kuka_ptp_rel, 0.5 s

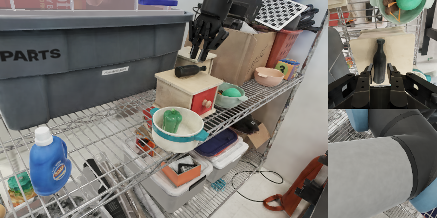R joints -204 -47 68 -107 -76 68, 751 -122 175, 3 25 -97, -100 5 -2, 26. Camera 360 371 346, 62 -60 -51, -65 -75 9

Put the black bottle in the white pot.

PTP_REL {A1 -0.31, A2 0.37, A3 -0.74, A4 0.66, A5 0.26, A6 0.63}
GRIP(26.0)
